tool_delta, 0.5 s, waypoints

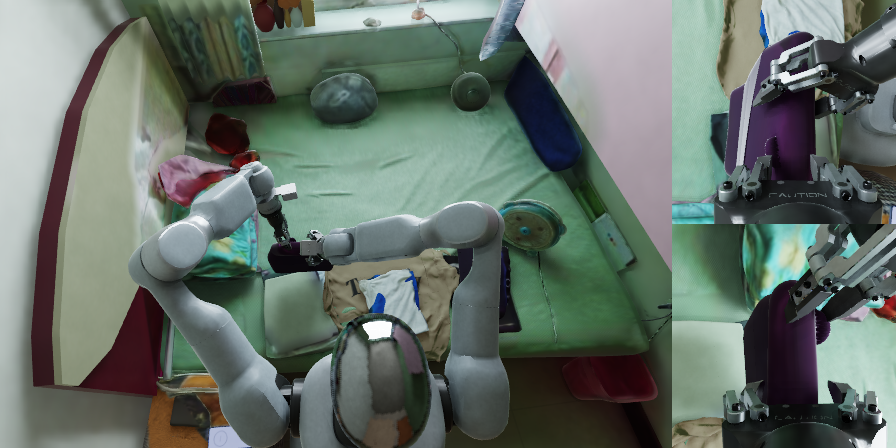R -122 1089 517, -40 83 40, 5 -42 91, 71. L -177 1038 504, 18 96 -19, 19 -23 -96, 40. Camera 1462, -2 87 49, 100 2 0

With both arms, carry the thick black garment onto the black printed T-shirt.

R501498500500500500489 L500500500500500500460
